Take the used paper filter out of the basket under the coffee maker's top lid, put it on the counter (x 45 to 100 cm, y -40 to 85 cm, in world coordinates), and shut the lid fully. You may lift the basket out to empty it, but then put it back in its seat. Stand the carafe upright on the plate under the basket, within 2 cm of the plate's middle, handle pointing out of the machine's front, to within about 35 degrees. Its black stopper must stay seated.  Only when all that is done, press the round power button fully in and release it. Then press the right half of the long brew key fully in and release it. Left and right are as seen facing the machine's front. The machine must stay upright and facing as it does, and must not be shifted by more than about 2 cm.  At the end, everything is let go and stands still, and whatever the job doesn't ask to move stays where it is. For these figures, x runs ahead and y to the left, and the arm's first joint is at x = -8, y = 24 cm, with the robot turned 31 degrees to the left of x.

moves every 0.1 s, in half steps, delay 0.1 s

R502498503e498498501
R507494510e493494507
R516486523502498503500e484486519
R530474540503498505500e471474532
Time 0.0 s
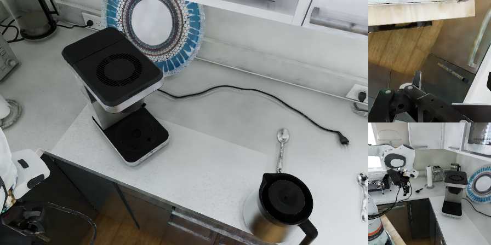C555 R407653281474595485404474497087e427582172

R548464559507496507500e459464550
R565456576510494510500e450454569
R578450592511494512500e445446589
R595448605512492514500e446440608
R613448614514490512500e453438628
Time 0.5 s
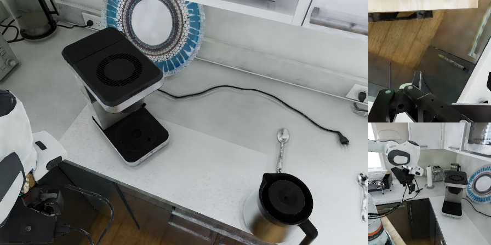C555 R416647290472595489405471493087e422578178

R632450620515488514500e461440644
R653454622516488513500e476444658
R674460620521488512500e495452667
R697466614522486511500e515462672
R716474603526484509500e535474673
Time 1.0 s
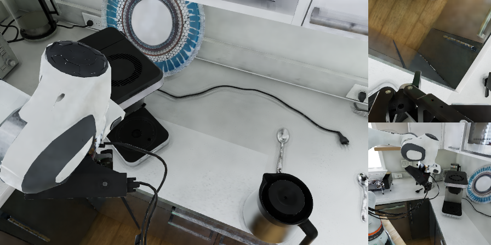C555 R438640306467594497407467486087e416570196

R734482591526484506500e558486671
R750492575528482505500e580498664
R760502555528482502500e601512652
R769512532530480501500e619524636
R770522509530480498500e633536617
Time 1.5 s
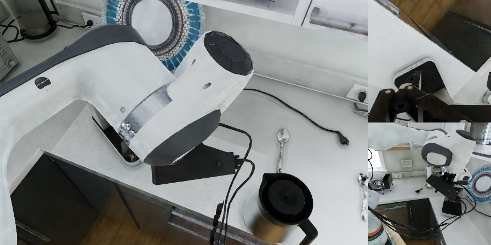C555 R484638319465593512409469472087e426567224

R770530485531480495500e642548599
R762536463530480494500e647558575
R750540445530480494500e651566553
R732544431530480491500e649572532
R714544419528480491500e642576515
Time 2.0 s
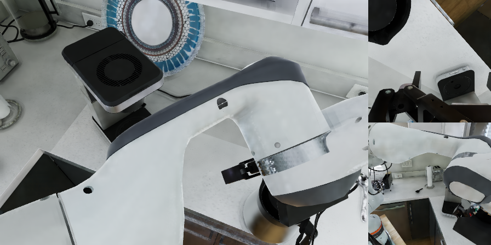C555 R532647310468592524411480460087e448574238

R692544412528480491500e632578501
R670542411525482490500e620576490
R646538415525482490500e607574482
R622532423520484491500e592568478
R598524434519486492500e576560476
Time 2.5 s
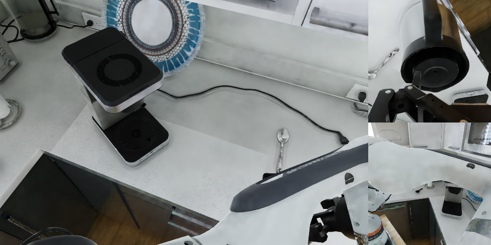C555 R565658291473590534413492451087e468585238

R574514453515488494500e558548479
R549504473514490495500e542536483
R529494492510492498500e528524491
R513488505509494499500
R505484511507494500500
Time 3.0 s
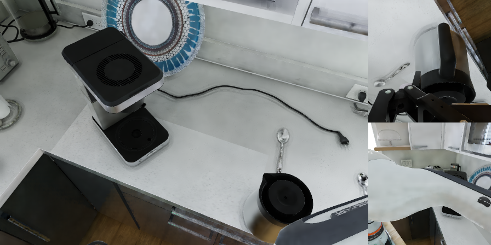C555 R577663281475590537415498447087e476592235

R503484508507496500500
R502486506507496500500
R501488504508496501500
R502490503506496501500
R503492500
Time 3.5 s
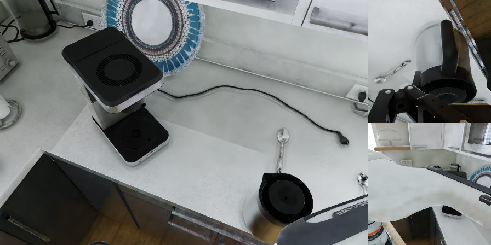C555 R577662282475589538416499446087e477592235

R504496499
hold
hold
hold
hold
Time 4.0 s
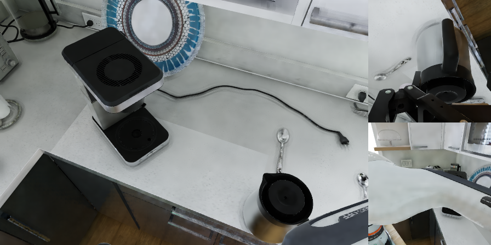C555 R577661282474588539416500445087e478593235

hold
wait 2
R489528508500502500463
R478554518500502500463
R478560520500502500466
R472576527499502498475
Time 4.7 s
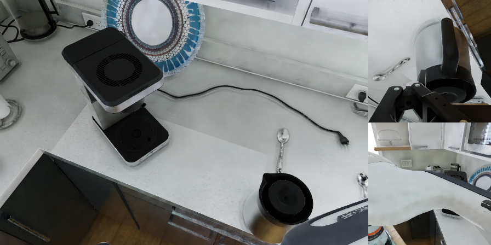C555 R576664283473588539416499445070e478593235

R470582531499504496485
R472570527499504496493
R469564526
R468556525
R471546525500502493500
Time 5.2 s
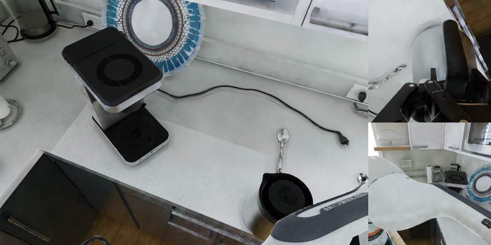C555 R573677288472587539416497445050e477593237

R471536525500502493500
R473522521500502493500
R475512517498502494500
R480504509498502494500
R483500504498504494500
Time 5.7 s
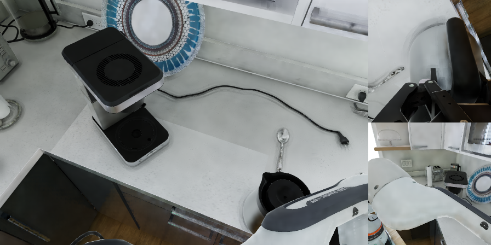C555 R570683293472587539416498445050e476593239

R485500503498504494500
R487500502498504494500
R487500502499504496460
R487500502499504496460
R487500502499502496460
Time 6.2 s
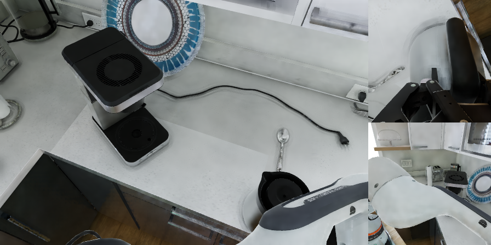C555 R570683293472588540416498445047e476592239

R486504500499502498462
R486508498500502500472
R491510494498500501472
R495508493500500503472
R498508494
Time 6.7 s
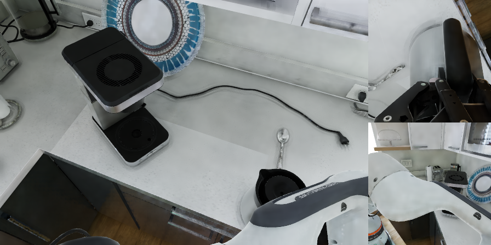C555 R568682294475588540416501446028e473590239

R498508494
R498508494
R498508494
R498508494
R498508494
R498508494
R498508494
R499508496
R499508496
R496498501492498499490
R490486507485498493490
R488474511482498491490
R486460515476500487490
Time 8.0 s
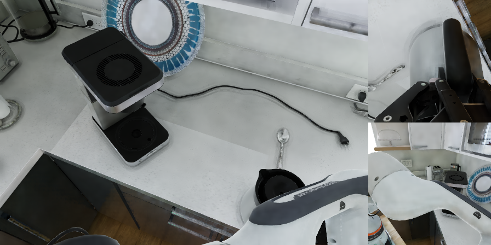C555 R568682294476589539416500446028e472589240

R491440511480502489490
R497424507486504490490
R503410500493504493490
R508396494495506493490
R507408493498504497490
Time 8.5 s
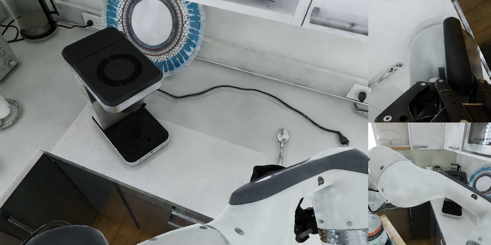C555 R566678296478593531417499444028e469587241

R504420499
R503434505
R506444508
R506448508
R507448507
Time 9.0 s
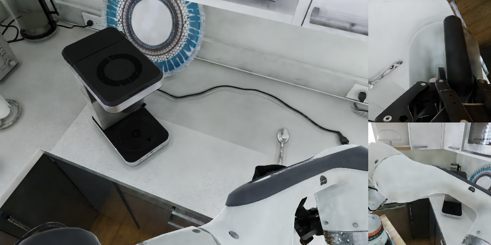C555 R566673294479593531417499445028e467585240

R507452507
R505462507
R503480505
R501496502
R500508497
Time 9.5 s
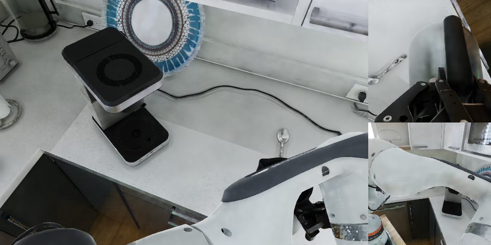C555 R566665296481593530416500446028e466585240

R500512497
R502510499
R500510500
R501508502
R501506502
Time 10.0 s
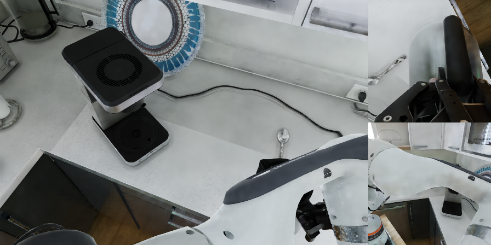C555 R566666295480593530416499446028e466585240

hold
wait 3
R474498516499498498490
R447498529499494498490
R434498534499492498490
R417494538500490497490
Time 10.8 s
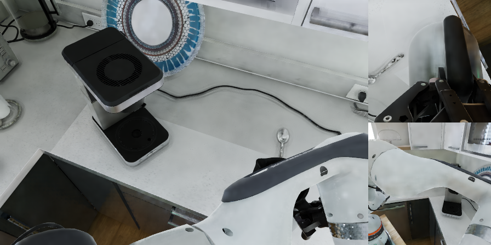C555 R564667297478593530417498445028e466584240

R408492540499490496490
R414492531499492496490
R410492528499492496490
R409494530499492496490
R415494525499494496490
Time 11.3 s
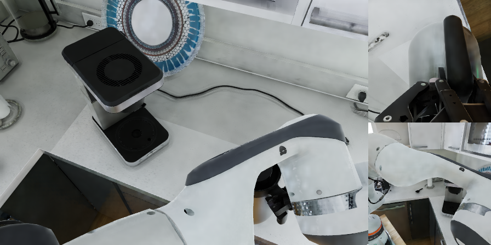C555 R550667306475593529421498439028e458580240

R412494527499492496490
R411494530498492494490
R419494527498494494490
R416494529498494494490
R413494529499494496490
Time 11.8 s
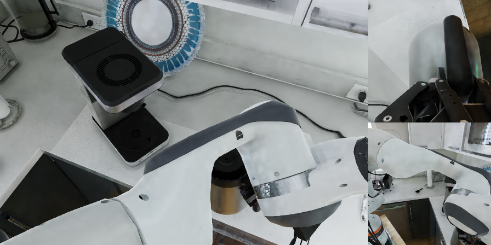C555 R535666313474593527426498433028e450575239

R421494526499496496490
R419492527499496496490
R416492529499496496490
R423492527501496494490
R420492529501494494490
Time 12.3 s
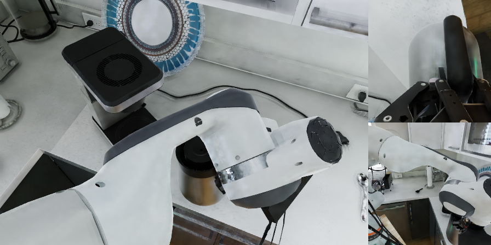C555 R520666320472593525430498429028e443572238

R417492531501494494490
R425492528501496494490
R424492534501496494490
R421492538502496496490
R434494534502496496490
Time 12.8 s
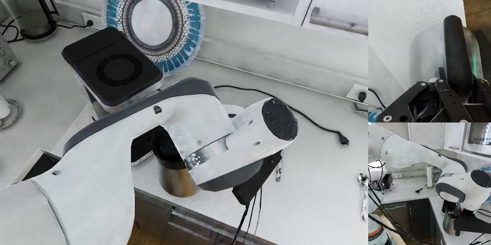C555 R505666327471593523435498424028e437570237

R435494543502496496490
R437496553502496496490
R441500563503496498490
R446502569504496499490
R458510566507498503490
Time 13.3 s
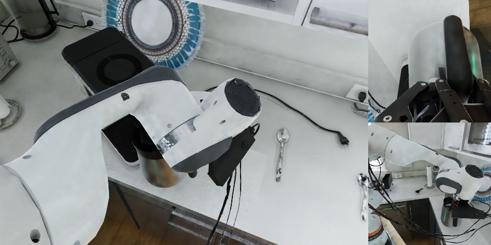C555 R492666336470593521440498420028e434570238

R469520563509498506490
R484526557514500512490
R492534555514498517490
R496538554515496519490
R497538556517494517490
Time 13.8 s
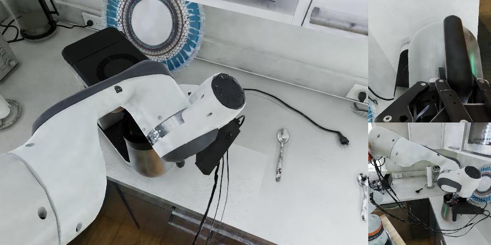C555 R485668344465591524442498419028e435571240

R489532561512492514490
R480524565509492509490
R470518572506492505490
R459514577505492504490
R469514561504494502490
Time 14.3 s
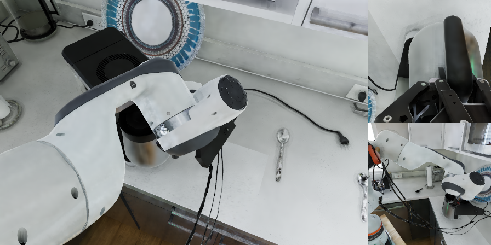C555 R483671351459587527445499417028e439573245

R474514560
R478512556502498503490
R480512555
R486512546
R488512542
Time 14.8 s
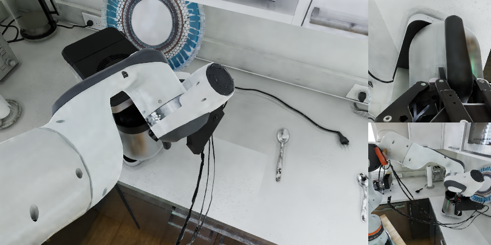C555 R476671359457586525449500414028e440575248

R491512540
R492512537500502500490
R492512537
R492510537
R492510537
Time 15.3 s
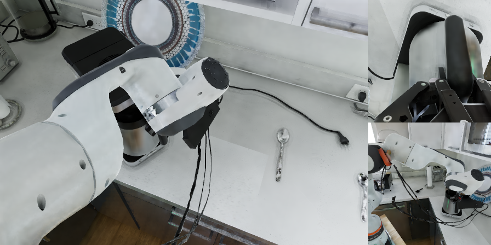C555 R473672363456586525450500413028e441576251

R494510536500502500490
R497510531
R503510525
R505510521
R505510518
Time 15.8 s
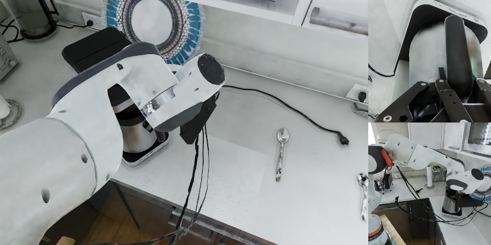C555 R471672366455586525451500413028e441577252

R506510515
R508510511
R509512506
R509512503
R507512500
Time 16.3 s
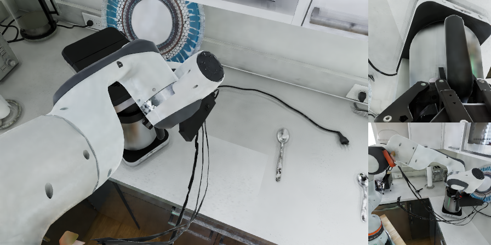C555 R471671368455586526450500413028e442577253

R506512498
R504512495
R502510496
R502510496
R500510497
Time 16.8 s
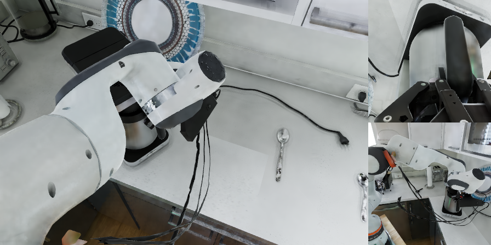C555 R472672368456586526449500414028e442578253

R498508497
R497508495
R494506495
R495506493
R495506493
R495506493498498501522
